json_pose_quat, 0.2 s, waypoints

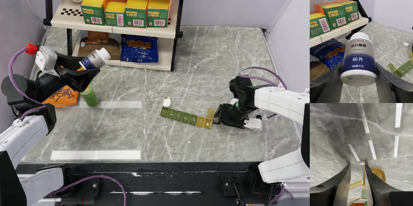R 243 -236 14, 3 5 -100, -97 25 -2, 25. L 323 214 271, 61 -77 16, -79 -62 2, 50. Camera -52 32 755, 45 -2 -89, -1 -100 2
{"right": {"position": [0.243, -0.236, 0.014], "rotation": [0.028, -0.611, 0.791, 0.010], "gripper": 0.025}, "left": {"position": [0.323, 0.214, 0.271], "rotation": [0.338, 0.584, -0.278, 0.684], "gripper": 0.050}}

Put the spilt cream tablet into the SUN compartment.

{"right": {"position": [0.238, -0.237, 0.011], "rotation": [0.020, -0.611, 0.791, 0.013]}, "left": {"rotation": [0.339, 0.584, -0.277, 0.684], "gripper": 0.008}}
